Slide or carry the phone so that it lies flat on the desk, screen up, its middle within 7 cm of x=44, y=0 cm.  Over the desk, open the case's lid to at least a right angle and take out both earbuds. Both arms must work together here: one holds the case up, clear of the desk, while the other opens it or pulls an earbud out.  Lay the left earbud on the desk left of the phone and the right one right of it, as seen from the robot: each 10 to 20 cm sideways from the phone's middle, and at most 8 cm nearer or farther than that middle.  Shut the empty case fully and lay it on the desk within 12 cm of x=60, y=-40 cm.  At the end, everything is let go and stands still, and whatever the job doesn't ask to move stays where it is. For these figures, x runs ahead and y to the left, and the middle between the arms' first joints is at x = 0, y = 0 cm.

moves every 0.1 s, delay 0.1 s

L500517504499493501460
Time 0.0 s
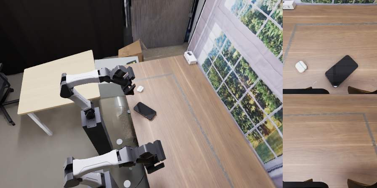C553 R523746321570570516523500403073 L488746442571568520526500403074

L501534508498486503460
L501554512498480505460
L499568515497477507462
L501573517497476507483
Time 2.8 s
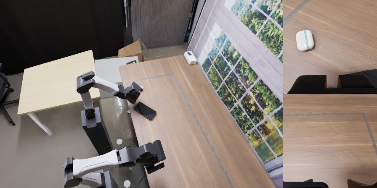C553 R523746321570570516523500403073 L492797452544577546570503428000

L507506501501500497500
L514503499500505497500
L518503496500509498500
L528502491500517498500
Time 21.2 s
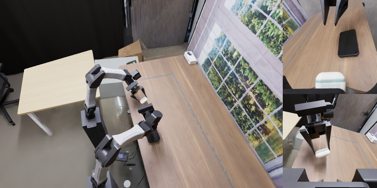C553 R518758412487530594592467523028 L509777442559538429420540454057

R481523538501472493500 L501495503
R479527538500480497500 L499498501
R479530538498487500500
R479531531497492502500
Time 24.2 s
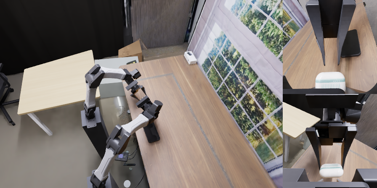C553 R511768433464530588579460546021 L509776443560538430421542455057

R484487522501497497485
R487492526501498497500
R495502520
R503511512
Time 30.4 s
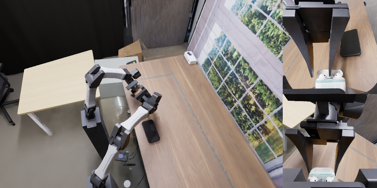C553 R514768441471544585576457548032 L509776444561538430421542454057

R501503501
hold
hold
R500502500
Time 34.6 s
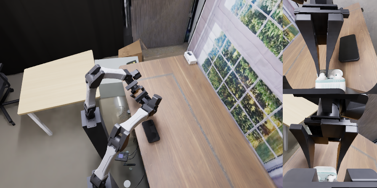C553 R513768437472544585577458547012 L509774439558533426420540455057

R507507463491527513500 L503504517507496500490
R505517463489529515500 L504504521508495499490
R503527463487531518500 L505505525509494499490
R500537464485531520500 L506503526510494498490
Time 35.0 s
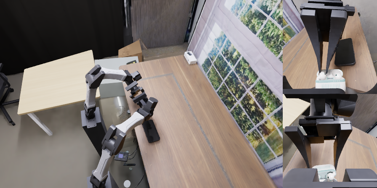C553 R512769430486546588587464533007 L508775438557534425419537455057

R498538476488530516495 L505500510505498498490
R499532487492528513495 L505497497502502498490
R500500500500500500500 L504496492500503498490
R500500500500500500500 L502496492499502499490
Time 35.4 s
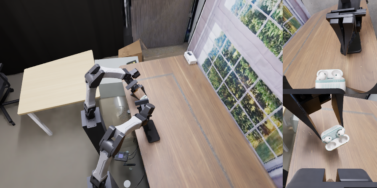C553 R511783420500559581598482512000 L509777446562539432422541453057

R502494501 L502496495
R499501498 L501496498
R499502497 L500496499
R499502497 L500496499
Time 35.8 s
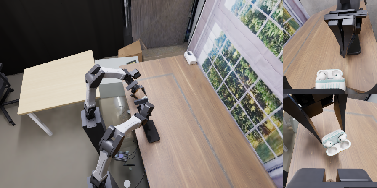C553 R511782421500558582597480514000 L509777444561539431421541454057

R501489496502494499533 L500496499
R503476494505487496533 L500496499
R505466497508481494523 L500496499
R507457501510478492500 L500496499
R506455511512476490500 L500497500
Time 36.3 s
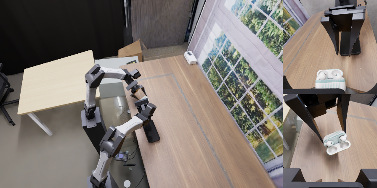C553 R513778420494556583595477522034 L509777444561539431421541454057

R500463517511474491500 L500497500
R495480522509473492500 L500497500
R493499524506473495500 L500498500
R490518523501481499500
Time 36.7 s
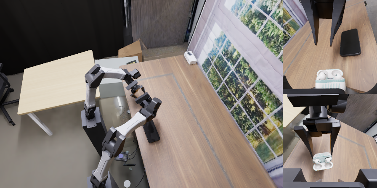C553 R517761428483544588583457537033 L509776444561538430421541454057

R488525523498487503500
R487523518497493505500
R486517518498495504500
R486512512498496504500
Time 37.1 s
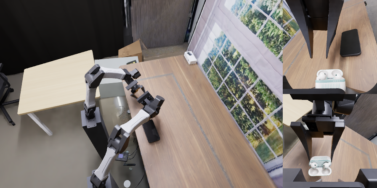C553 R518765434475544586578456545033 L509776444561538430422541454057

R489509508498497504500
R494509504498498504500
R496511501498498504500
R496513501498499504500
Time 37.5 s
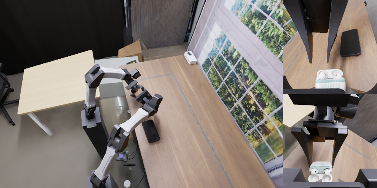C553 R516764436474543586577455546033 L509776444561538430422541454057

R496514501498499504500
R496512500498499504500
R496509500498498503500
R497504500
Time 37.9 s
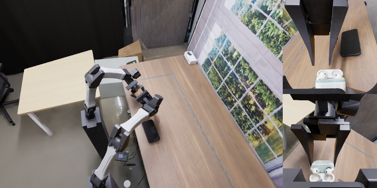C553 R515767436473544585577458547033 L509776444561538430422541454057

R498499501
R499495501
R500494501
R500496500
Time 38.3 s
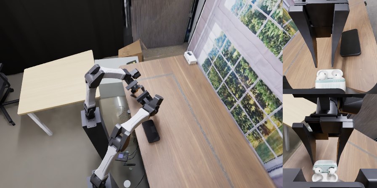C553 R515768436471545584578460548033 L509776444561538430422541454057

R500497500
R500498500
R500498500
R500498500
R500498500
R500498500
R500497501
R501496502501500499500
R501496503502500498500
R501496502
R501496502
R501496502
R501496502
R501497502
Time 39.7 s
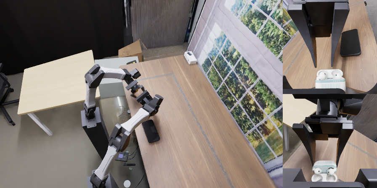C553 R515768437471544585577459548033 L509776444561538430422541454057

R501497502
R501498501
hold
hold
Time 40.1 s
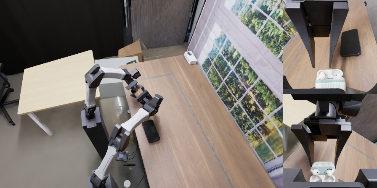C553 R515767437471543585577457548033 L509776444561538430422541454057

hold
R499502502
R499502505500500501500
R500503507
R500504509
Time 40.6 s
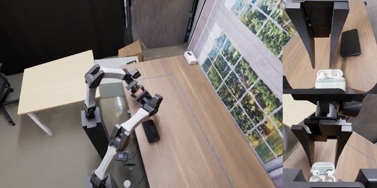C553 R515767438471543585576457548033 L509776444561538430422541454057

R500505510
R502506509
R503510508
R504513507
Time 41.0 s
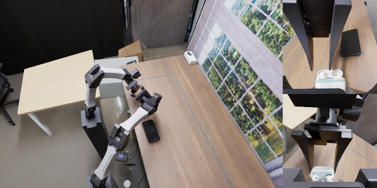C553 R513765439470542586576456548033 L509776444561538430422541454057

R505513506
R504512505
R505511505
R505510505
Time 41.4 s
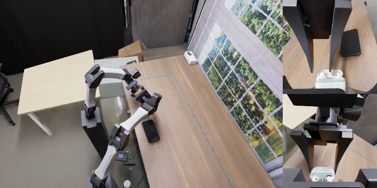C553 R513766440470542585576456548033 L509776444561538430422541454057

R505510504
R505511504
R504511503
R503508501
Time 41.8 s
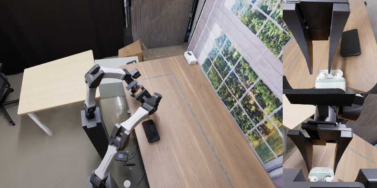C553 R514767441470542586576456548033 L509776444561538430422541454057

R502503500
hold
R500497500
R500498500
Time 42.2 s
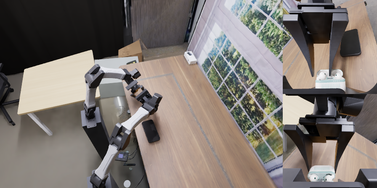C553 R514769441471543585577458548033 L509776444561538430422541454057

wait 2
R499499499500499500495
R499499499500499500495
R499499499500499500493
R499500499499499500493
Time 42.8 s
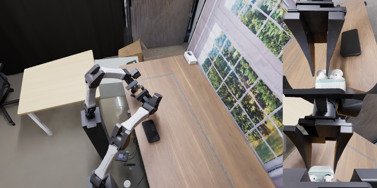C553 R515768441471543586577457548026 L509776444561538430422541454057

R499501499499499500493
R501500500500499500493
R501500500501500499495
R501501500501500499493
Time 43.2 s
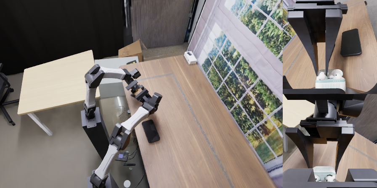C553 R514768441470544585577459549014 L510776444561538431422542454057

R503501501501500499495
R502501501501500499495
R502501501501500499495
R502501501501500499507
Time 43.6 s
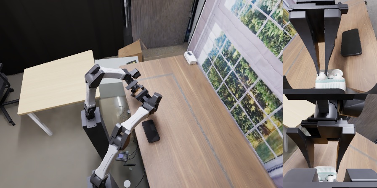C553 R514768441470544585577459549011 L510776444561538431422543454057

R502501501
R502500500
R502500500
R502499499
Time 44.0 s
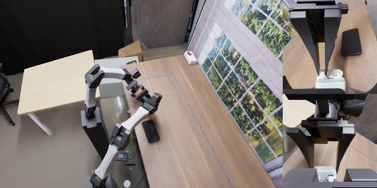C553 R514768441470543585577458549011 L510776444562538431422542454057

R502498498
R501498498
R501498499
R502498499
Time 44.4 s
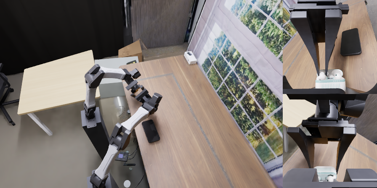C553 R513769441469543585576458549011 L509776444561539431422542454057

R502497499
R502497499
R502497499
R502497499
R502497499
R502497499
R502498499
R501497499
R501498499
R501498499
R502497500
R504496500
R504496500
R505495501
R505495500
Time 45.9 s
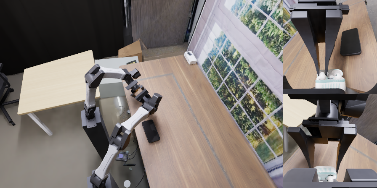C553 R513769441469543585576458550011 L509776444561538431422542454057

R506495499
R506496500
R505496500
R506496500
R505496500
R506496500
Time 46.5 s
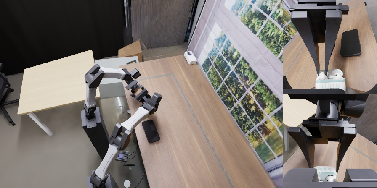C553 R513768441469544584576458550011 L509775444561537430422542454057

R505497501
R505497501 L500502502
R505498501 L500503502
R504499501 L499503501
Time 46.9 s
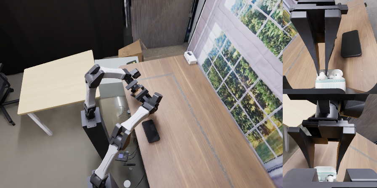C553 R514768441469544584576459550011 L510775444561537430422542454057

R504499501 L499503501
R503499501 L499504501
R503499501 L499503501
R503499500 L498503501
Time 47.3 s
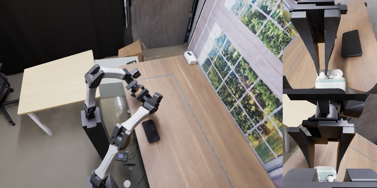C553 R514768441468543584576459550011 L510775444562537430422542454057

R503499500 L498503500
R503499500 L498503501
R503499501 L498503500
R502499500 L499503500
R502499500 L499503500
R502498500 L499502500
R502498500 L499502500
R502498500 L499502500
R502498500 L499502500
R502498500
R502498500
R502498500
R502499500
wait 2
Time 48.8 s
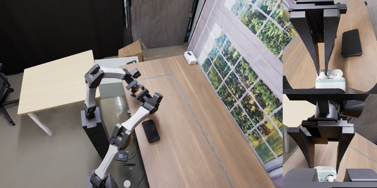C553 R514768441468543584576459550011 L510775444562537431422543454057

R499497500
R498496500 L499502500
R497496500
R496495499
R496495498
R496494498
R496494497
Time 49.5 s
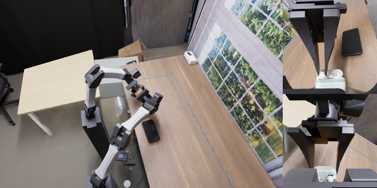C553 R514768441468543585576459550011 L510775444562538431422543454057

R496493497
R496493497
R496492497
R497492497 L500498499
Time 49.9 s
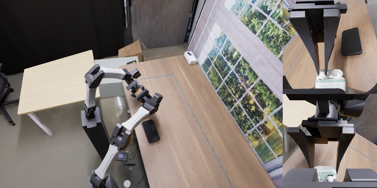C553 R514769441468543585576459550011 L510776444561539431422543454057

R497491497 L500498499
R497491498 L501497499
R498492498 L501498499
R498493499
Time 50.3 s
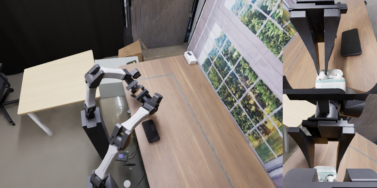C553 R514768440469543585577459549011 L510776444561538431422542454057

R498494500
R498495501
R498495501
R498495501
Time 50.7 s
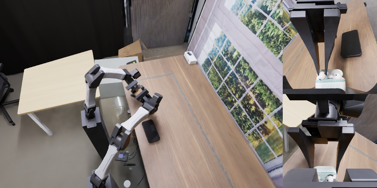C553 R514768440469544584577459549011 L510775443561537430422542454057

R498495501
R498496501
R498496502
R498496502
R498496502
R498496502
R498496502
R498496502
R498496501
R498496501
R499497501
R499497501
R499498501
R499498501
R499497501
R499498501
R499498501
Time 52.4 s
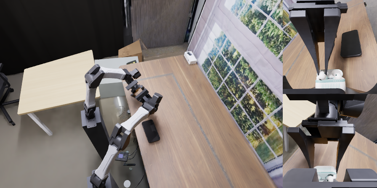C553 R514768440470544584577459549011 L510775443561537430422542454057

R499497501
R498497501
R499497501
R499498500
R499498498
R499498496
R500498494
R501498492
